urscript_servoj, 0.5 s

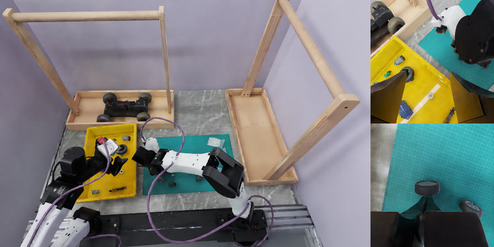R joints 62 113 78 -33 23 39, 236 54 45, 51 14 -85, 32 -95 4, 1. L joints -18 35 37 -25 22 20, 224 184 226, 71 -60 -35, -69 -70 -19, 66. Camera -156 -49 972, 57 -3 -82, -5 -100 1
servoj([1.0875, 1.9777, 1.3681, -0.5697, 0.4070, 0.6756]) # right
rq_move(252) # right
servoj([-0.3094, 0.6096, 0.6537, -0.4442, 0.3882, 0.3463]) # left
rq_move(61) # left

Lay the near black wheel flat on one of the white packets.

servoj([0.9466, 1.8972, 1.5007, -0.8607, 0.2951, 0.8077]) # right
rq_move(255) # right
servoj([-0.7612, 0.7312, 0.6251, -0.2632, -0.0323, 0.1803]) # left
rq_move(60) # left
